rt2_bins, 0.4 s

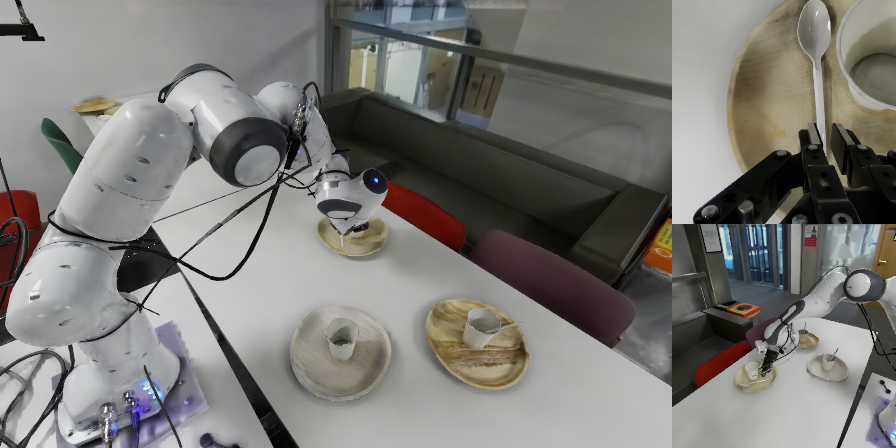R 644 124 56, 13 49 -86, 81 -56 -19, 15. Camera 100 -523 765, 48 61 -63, 80 -60 3

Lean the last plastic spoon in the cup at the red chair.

0 129 131 116 130 129 128 212
